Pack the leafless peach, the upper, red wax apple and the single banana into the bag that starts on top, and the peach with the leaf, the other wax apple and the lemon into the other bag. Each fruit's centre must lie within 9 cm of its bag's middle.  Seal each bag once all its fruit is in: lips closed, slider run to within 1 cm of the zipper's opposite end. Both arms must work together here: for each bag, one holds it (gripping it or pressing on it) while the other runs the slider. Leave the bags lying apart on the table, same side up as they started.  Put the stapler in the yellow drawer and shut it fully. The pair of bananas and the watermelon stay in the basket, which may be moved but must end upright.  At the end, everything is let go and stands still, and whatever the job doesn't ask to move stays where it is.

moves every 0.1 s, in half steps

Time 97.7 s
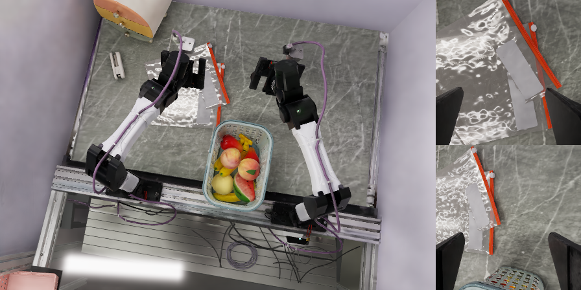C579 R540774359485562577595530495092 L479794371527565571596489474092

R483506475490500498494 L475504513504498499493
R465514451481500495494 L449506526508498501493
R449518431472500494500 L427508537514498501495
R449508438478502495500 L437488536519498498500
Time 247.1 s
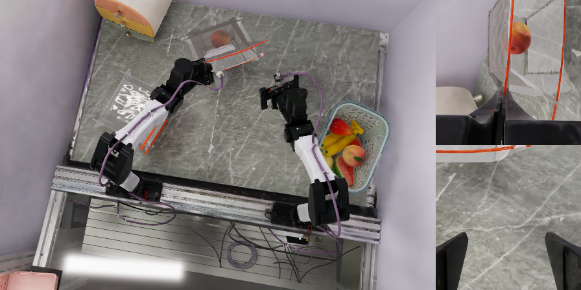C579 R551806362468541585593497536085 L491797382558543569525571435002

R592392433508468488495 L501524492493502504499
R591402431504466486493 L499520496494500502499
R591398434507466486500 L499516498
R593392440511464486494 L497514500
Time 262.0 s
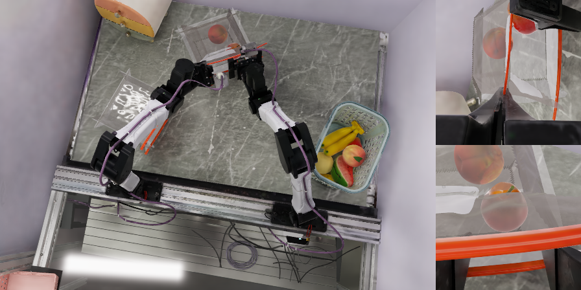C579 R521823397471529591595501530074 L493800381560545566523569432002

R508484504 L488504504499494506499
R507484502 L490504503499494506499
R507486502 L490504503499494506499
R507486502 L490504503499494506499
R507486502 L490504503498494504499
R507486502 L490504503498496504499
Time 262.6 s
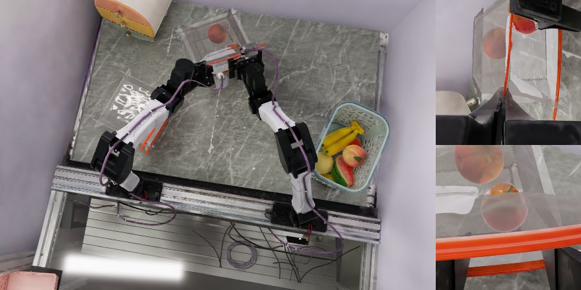C579 R521823397471529591595501530074 L493800381560545566523569432002

R505486503 L491504502
R510478490 L493504501
R512468477 L494504499
R518458465 L494504499
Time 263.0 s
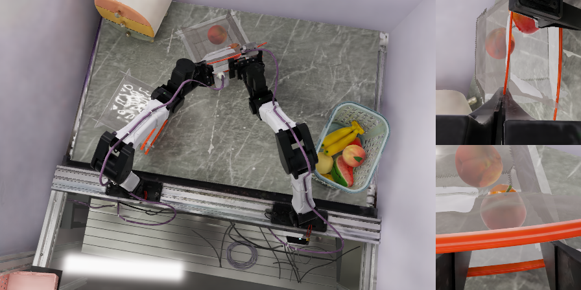C579 R522821396471528592596501530074 L493799381559546567524570432002

R519460456 L496506498
R514472460 L497506500
R505482462 L499508496
R499492464 L499510496
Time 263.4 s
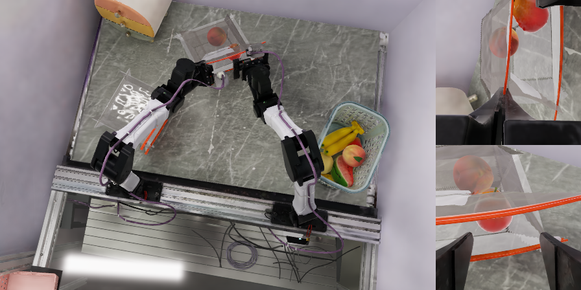C579 R526814393475525593597500526074 L492800381557547567524569432002

R492500462496496498500 L502506496
R484504461496492498500
R478504461494490499500 L504498502
R478504461494490499500 L504498502
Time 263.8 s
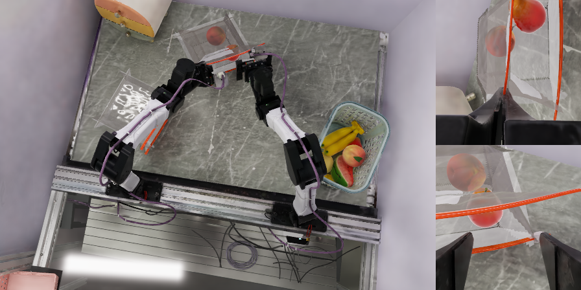C579 R529812391477526594597499524074 L491800381557548567523569431002

R478502461496490501500
R477506465496490501500
R476510471496490501500
R474512475496490501500
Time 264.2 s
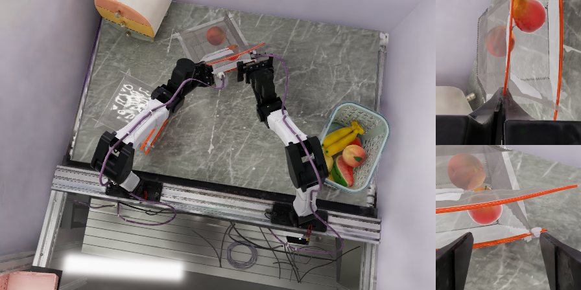C579 R530811389478525594597499523074 L491800381557548567523569431002

R473514476496490501500
R473514476496490501500
R475510479496490501500
R475502485498490501500
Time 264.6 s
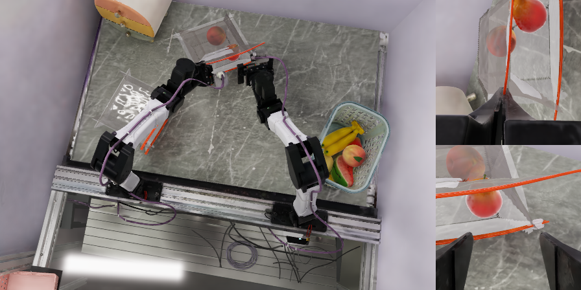C579 R530813387477527593597499524074 L492800381557547567523569432002

R474498490500490503500
R478498492500492503500
R486502496 L502504499
R497502500 L500506497
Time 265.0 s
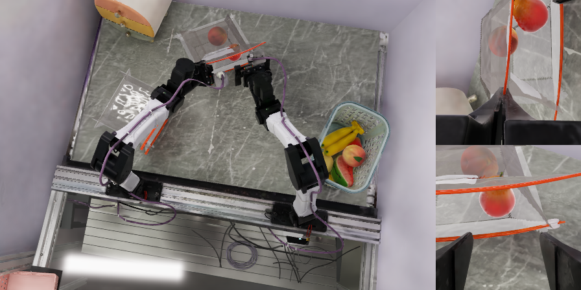C579 R527812386473527592596500528074 L492799381558546567524569432002

L499506498
L499506498
L499506498
R504502502 L499504498
R504500502 L499504498
L499504498
L499504498
L499504498
L499504498
R511492476 L499504498
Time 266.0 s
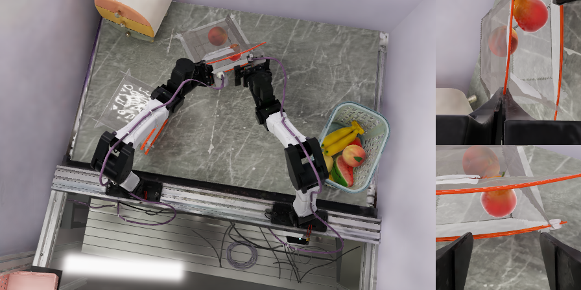C579 R526812386473527592596500528074 L492799381558546567524570432002

R518484449 L499504498
R526476422 L499504498
R526460414 L499504498
R555450416498524501500
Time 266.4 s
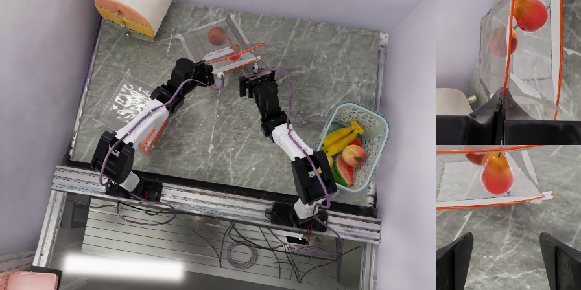C579 R531810374473529592596500528074 L492800381558546567524569432002

R584448416488546502500 L499504498
R611450415478564502500 L502514490507498502499
R627460409471574503500 L505524483514498504499
R638480403464580501506 L507530477521498506499
